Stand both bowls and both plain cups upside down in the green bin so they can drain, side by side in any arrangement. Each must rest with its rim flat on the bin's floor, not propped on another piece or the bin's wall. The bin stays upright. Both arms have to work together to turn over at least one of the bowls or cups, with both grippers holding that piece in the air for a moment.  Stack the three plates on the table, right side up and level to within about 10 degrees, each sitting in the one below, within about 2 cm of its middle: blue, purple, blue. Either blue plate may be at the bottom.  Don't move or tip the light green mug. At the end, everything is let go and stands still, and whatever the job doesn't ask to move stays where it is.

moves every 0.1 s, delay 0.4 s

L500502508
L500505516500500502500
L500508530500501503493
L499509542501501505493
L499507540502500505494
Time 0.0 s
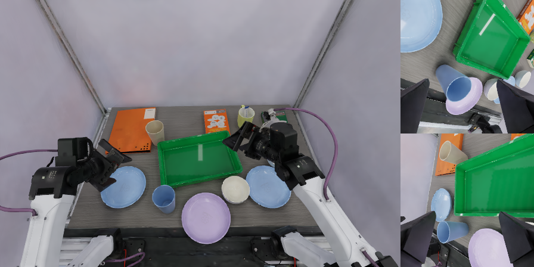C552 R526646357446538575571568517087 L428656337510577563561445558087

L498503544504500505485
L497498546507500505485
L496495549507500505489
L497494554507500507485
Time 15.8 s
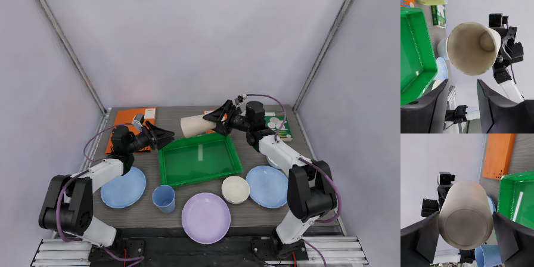C552 R504652390418518554531594516069 L470661378581509558516402492034

R484539490500493468490 L498535468493495524500
R483538488501493468490 L496535468493495524500
R483537489502494468490 L495535468493494524500
R483536489502494468490 L494533468494494524500
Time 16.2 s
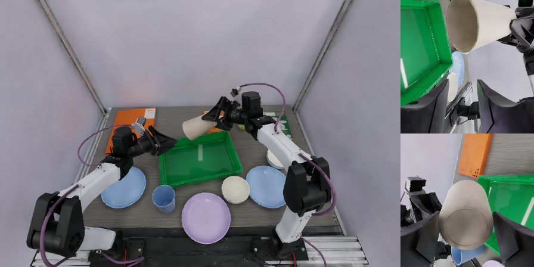C552 R503655393422535551552582524069 L472663370577523560535407492034

R483535489502495468490 L493530468495494525500
R485535489502495468490 L492528469495493525500
R486535488503496467490 L490526470495493525500
R489534488503496467490 L489522472496492525500
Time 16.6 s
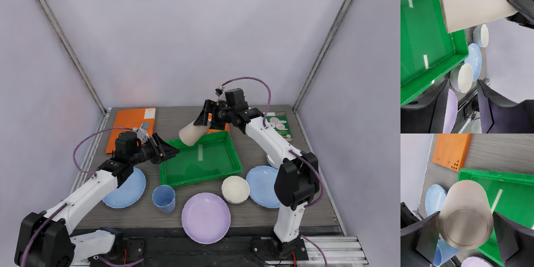C552 R496661392430552549570563533069 L474667360570538560552415492034

R491534489503496467490 L489517474498492524500
R494533490503496467490 L488516476499492524500
R498532491504496466490 L487516477499492524500
R504535493502497470490 L485516479499491525500
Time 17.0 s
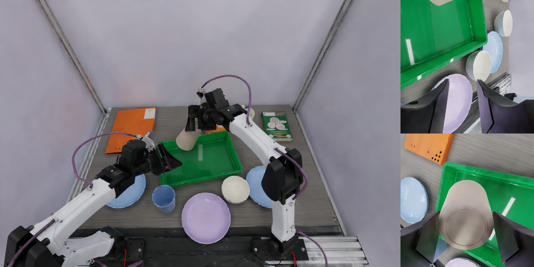C552 R487666391442565549581541542069 L475671349561552559568427493034

R509536495501498475490 L484516479500491525500
R513537498499500482490 L484516481500490525500
R513533500499500487490 L483518485499489524500
R511527499498501491490 L483517492499489520500
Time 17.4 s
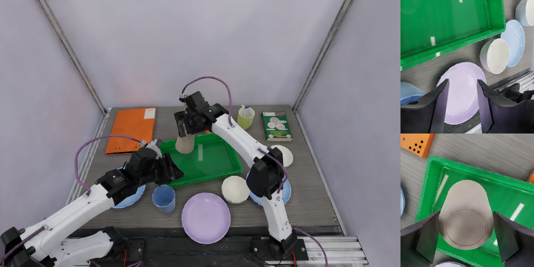C552 R481672391456574551586517548069 L477673340550563560581442493034

R509529499498500493490 L482516495499489519500
R508528499498501494490 L483514495500490517500
R508529500498501494490 L485512495500491516500
R508523500498501494490 L487511496501492513500
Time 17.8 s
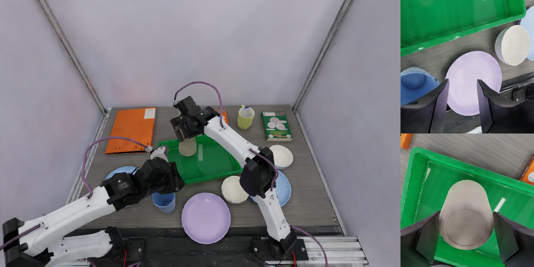C552 R481679391465578552586505551069 L477675332537570561591459491034

R507521500498501495490 L486511499501492514500
R508523500497501495490 L486510499501492515500
R509525499497501495490 L488509500501493514500
R509527499496501494490 L487509500501493514500
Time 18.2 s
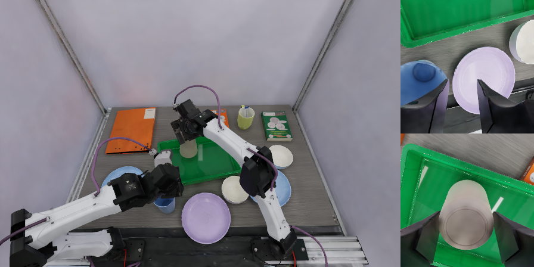C552 R481683391466579552586503551069 L476677329527574561596471494034

R509528498496501494490 L485509501502493514500
R508524497496501494490 L486507502502493511500
R507520496497501495490 L487506503502493509500
R508519495497501495490 L487505503502494507500
